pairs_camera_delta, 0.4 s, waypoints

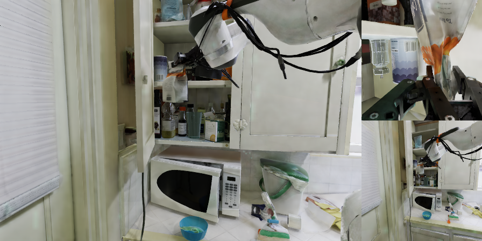R -17 -239 846, -67 11 74, -74 6 -68, 32. Camera 568, 1 -99 -11

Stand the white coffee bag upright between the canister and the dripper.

position x=+11 y=-80 z=+1 rotation rx=+1.5 ry=+12.4 rz=+2.2 grip=-32
